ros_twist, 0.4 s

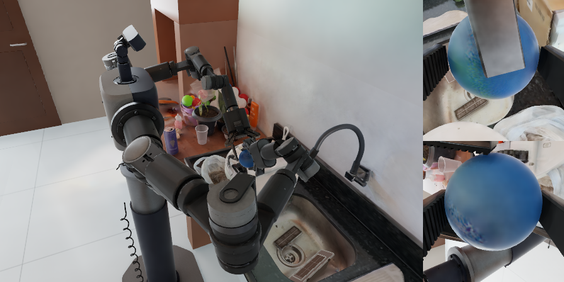R 361 -294 267, 10 73 -68, 9 -69 -72, 67. L 363 -291 271, -6 -81 -58, -94 24 -24, 72. Camera -67 -994 902, 31 77 -56, 93 -37 0

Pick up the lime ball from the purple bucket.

right_twist: {linear: {x: 0.000, y: 0.000, z: 0.000}, angular: {x: 0.00, y: 0.00, z: 0.00}}
right_gripper: {position: 0.062}
left_twist: {linear: {x: 0.004, y: 0.033, z: 0.026}, angular: {x: 0.00, y: 0.00, z: 0.00}}
left_gripper: {position: 0.075}
